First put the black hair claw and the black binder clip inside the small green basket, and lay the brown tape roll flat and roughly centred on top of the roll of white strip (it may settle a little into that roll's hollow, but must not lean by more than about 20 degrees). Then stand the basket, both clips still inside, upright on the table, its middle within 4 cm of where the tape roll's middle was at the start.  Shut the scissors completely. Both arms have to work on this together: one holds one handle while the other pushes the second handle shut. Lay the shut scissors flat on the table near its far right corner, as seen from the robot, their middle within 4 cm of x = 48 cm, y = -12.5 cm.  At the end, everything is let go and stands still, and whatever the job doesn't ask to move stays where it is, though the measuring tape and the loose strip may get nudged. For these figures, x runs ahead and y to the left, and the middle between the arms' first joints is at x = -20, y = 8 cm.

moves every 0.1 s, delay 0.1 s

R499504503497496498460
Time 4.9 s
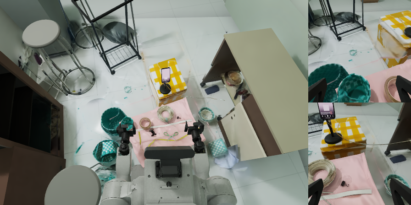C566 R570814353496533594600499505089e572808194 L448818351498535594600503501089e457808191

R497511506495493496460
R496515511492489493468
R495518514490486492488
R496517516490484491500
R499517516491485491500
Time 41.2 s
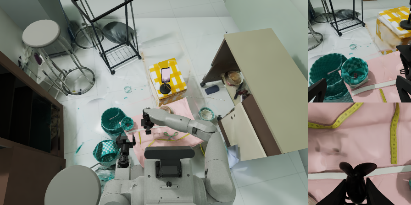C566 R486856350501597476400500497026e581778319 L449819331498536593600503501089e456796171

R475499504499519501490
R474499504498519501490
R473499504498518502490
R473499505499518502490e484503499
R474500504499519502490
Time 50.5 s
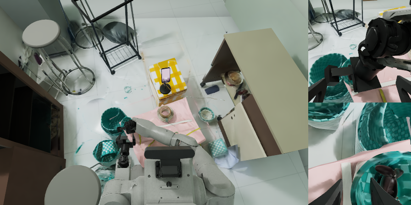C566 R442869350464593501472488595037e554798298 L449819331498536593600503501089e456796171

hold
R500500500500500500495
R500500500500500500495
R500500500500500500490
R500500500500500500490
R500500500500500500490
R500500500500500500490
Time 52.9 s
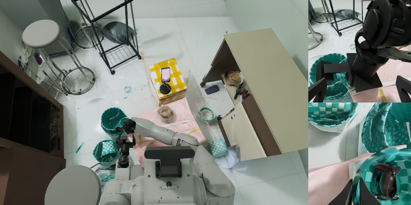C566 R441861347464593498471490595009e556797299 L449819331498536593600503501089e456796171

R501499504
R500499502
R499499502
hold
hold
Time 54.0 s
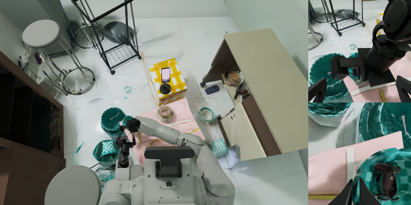C566 R450860351464593502472487595009e566797300 L449819331498536593600503501089e456796171

R537500500
R537499499e532504490
R536500499e530504489
R535504498
R532505497
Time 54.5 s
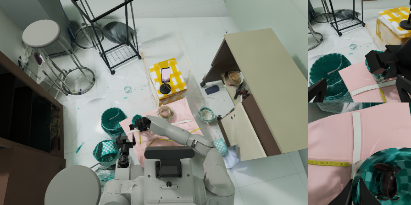C566 R469859352464593502473488596009e581798297 L449819331498536593600503501089e456796171

R527503498
R515501499
R509504499
R507508499
R504506499
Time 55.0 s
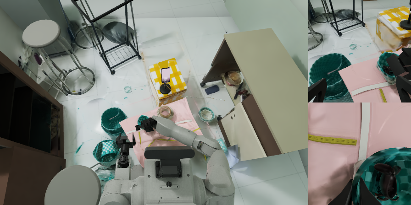C566 R479861352465594501472488595009e590798295 L449819331498536593600503501089e456796171

R502507498
R501509499e497505493
R500509499e496505493
R500509498
R497507498
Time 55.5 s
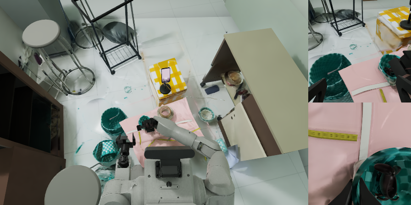C566 R481866352465594501473489596009e590799293 L449819331498536593600503501089e456796171

R496506498
R496504498
R498503498
R499502497
R498502497
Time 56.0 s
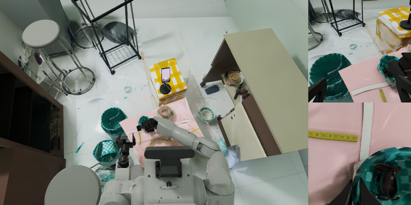C566 R480867352464593501473488596009e589800292 L449819331498536593600503501089e456796171

R499502497
R499501498
R499501498
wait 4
R501501499500500500520
R501501499500500500520
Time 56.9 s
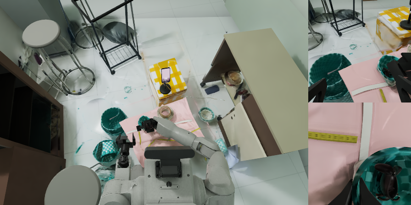C566 R480867352464593502473488595009e589800292 L449819331498536593600503501089e456796171

R500500500500500500512
R500498502
R500498503
R500498502
R501486501
R502473501
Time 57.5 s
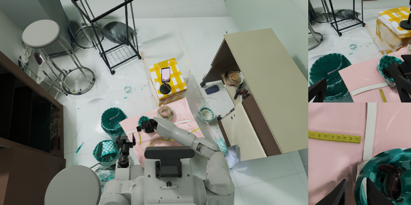C566 R480868351464593500472489595027e590800292 L449819331498536593600503501089e456796171

R506471500
R512476504
R527488501500499498500
R537497498500497496500
R529501500500498497500
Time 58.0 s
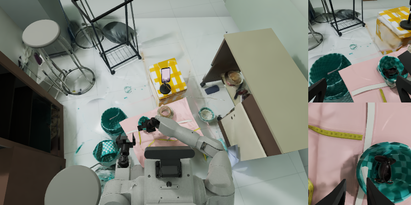C566 R485857350465594500470489595027e596797293 L449819331498536593600503501089e456796171

R529503499499498497500
R532502496499497498500
R536500495500496498500e526495490
R530502499500498497500e519497491
R529503500500499497500
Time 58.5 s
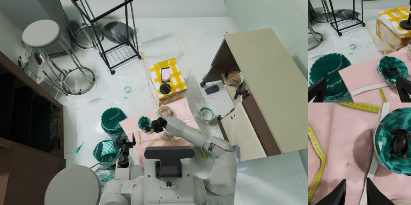C566 R500857349469595497465491593027e608793292 L449819331498536593600503501089e456796171

R531503494499497498500
R536502492499496498500
R530503496499498497500
R531504498499499497500
R532502496499497498500
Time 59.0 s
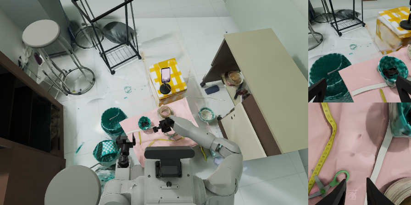C566 R515858348473596496461493592027e618790288 L449819331498536593600503501089e456796171

R537501494499496498500
R530502497500498497500
R530503497500498497500
R532502495499497498500
R536502494499496497500
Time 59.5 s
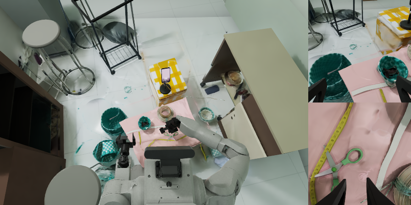C566 R529859346476597493455495589027e627785286 L449819331498536593600503501089e456796171

R530502497499498497500
R529502497499499498500
R528502496499498498500
R526501495499497498500
R526502497
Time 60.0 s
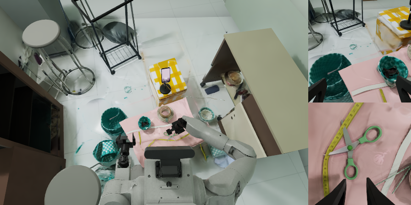C566 R543859345480598491450498587027e635781282 L449819331498536593600503501089e456796171

R518502498500499498500
R511503498
R507504497
R504507497
R502509498
